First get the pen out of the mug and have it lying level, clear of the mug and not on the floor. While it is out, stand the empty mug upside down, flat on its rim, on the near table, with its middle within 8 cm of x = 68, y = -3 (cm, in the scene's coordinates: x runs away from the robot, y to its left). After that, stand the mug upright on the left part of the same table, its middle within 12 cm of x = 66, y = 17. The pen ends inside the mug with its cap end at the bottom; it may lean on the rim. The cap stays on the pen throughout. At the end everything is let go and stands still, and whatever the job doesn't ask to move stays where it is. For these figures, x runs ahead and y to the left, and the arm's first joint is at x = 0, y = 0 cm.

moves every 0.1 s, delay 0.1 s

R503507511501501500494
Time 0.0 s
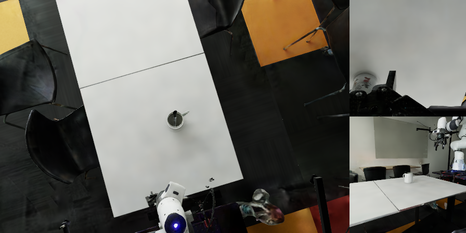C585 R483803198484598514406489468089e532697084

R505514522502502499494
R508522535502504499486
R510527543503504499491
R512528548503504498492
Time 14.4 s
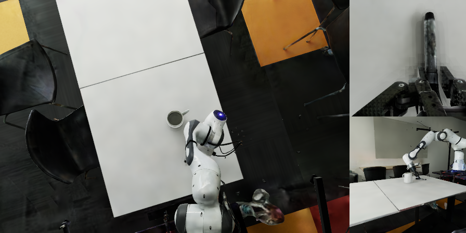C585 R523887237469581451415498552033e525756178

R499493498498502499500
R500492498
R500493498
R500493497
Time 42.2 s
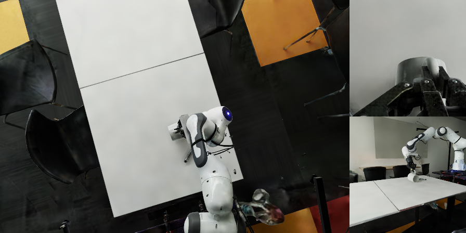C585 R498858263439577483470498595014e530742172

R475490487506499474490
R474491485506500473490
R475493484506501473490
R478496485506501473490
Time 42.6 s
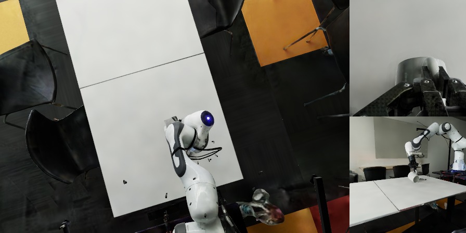C585 R489857260459590488469499595014e519734167

R480498486507501473490
R481500488508501473490
R480501490508501473490
R480502492509501473490
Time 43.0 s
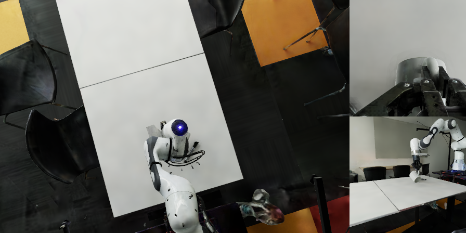C585 R481859256484598494468501595014e506728162

R480504494509501474490
R480505497510501474490
R480507499510501474490
R480510502511500474490
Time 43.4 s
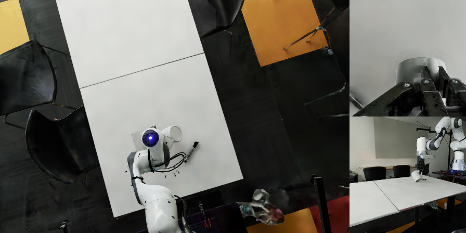C585 R475861251508600500469502595014e493728156

R480515505511500473490
R480518507511500473490
R481519510511499473490
R482519512510499472490
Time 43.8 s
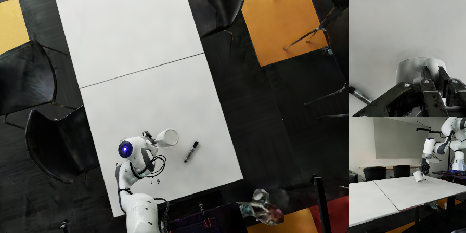C585 R469866247531595508470501595014e479733151

R484517515510499473490
R485515516510499474490
R488514517510499476490
R489514517509499478490
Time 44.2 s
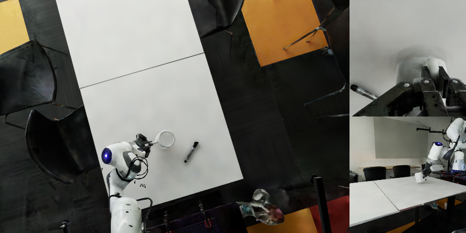C585 R465872246550586514471502596014e468743148

R491513517508498481490
R492512517507498483490
R493510516507498485490
R493508515506498487490
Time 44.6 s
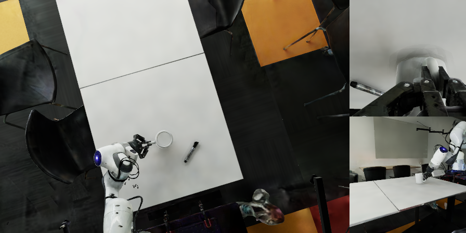C585 R464876246561578517471502596014e462752147

R493505514506498489490
R493503513505498491490
R493501512504498493490
R493499512504498494490
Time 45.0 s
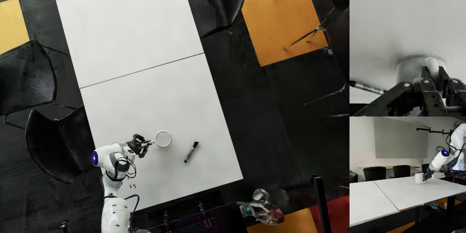C585 R464877247564574518472502596014e461757147

R493499511503497494521
R493499510503497495521
R493498510503498495521
R492499508503499498512
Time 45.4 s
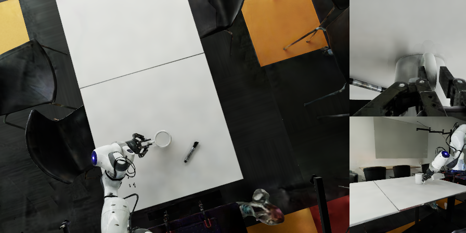C585 R464877249567572520470501595033e460759147

R493499505
R495500502
hold
hold
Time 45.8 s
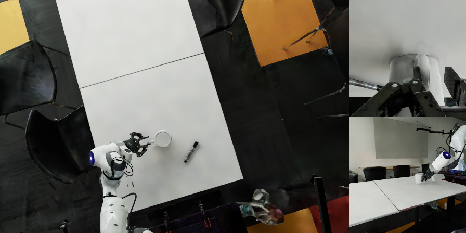C585 R462877250568570522470500595035e459761147

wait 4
R497497497
R493493494
R487489491499500500512
R482484487499500500512
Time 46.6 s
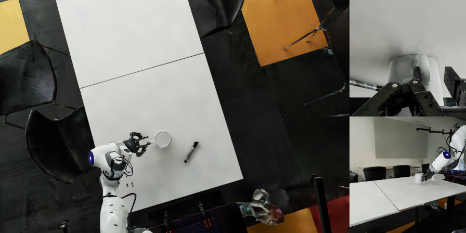C585 R461877250568570522469500595037e459761146

R481482486499500500513
R483482486
R489487489
R495491492
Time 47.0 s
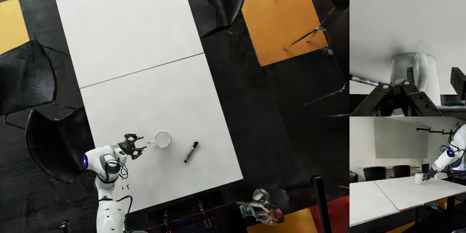C585 R455873247568570523468500595050e458760144

R500495494
R502497495
R502497495
R501498495
R501498495
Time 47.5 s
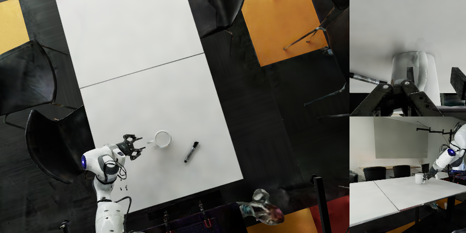C585 R455872247568570523469500595050e458759144

R501498495
R500499496
R500500496
R500501496
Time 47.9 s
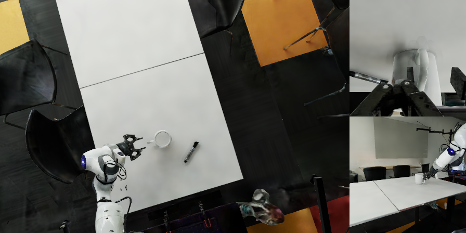C585 R455871247568570522469500595050e458758144

R499502497
R499502498
hold
hold
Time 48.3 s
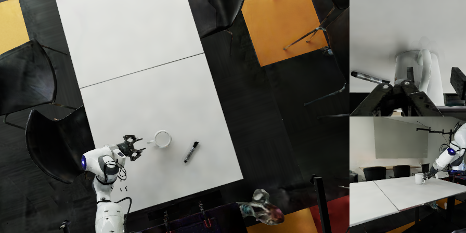C585 R455871246568570522469500595050e458757144

hold
hold
R506505502500502501489
R513510504500505501489
R512510504500505501492
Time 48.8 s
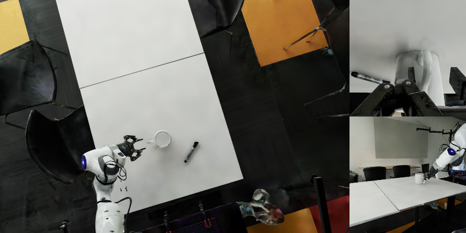C585 R456872246568570521470501596039e458757144

R513512506500504500500
R512514506501503500500
R510516505
R509516505501502500500
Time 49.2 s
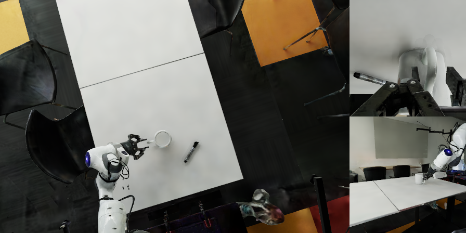C585 R460873246568571518474501597039e459758146

R507516506
R506516507
R505516508
R505516508
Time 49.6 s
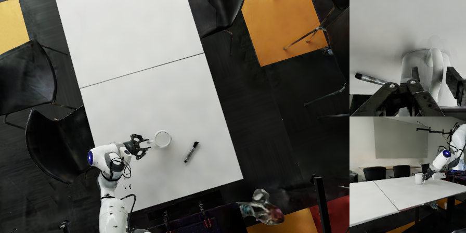C585 R463875246569570516475502597039e460759147

R503515508
R501514508
R499512508
R498511508
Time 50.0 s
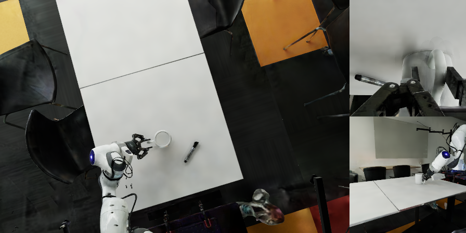C585 R464876246569570516476502597039e460760147

R498510508502500501461
R498510508502500501461
R499509508502500501464
R498507507502500501475
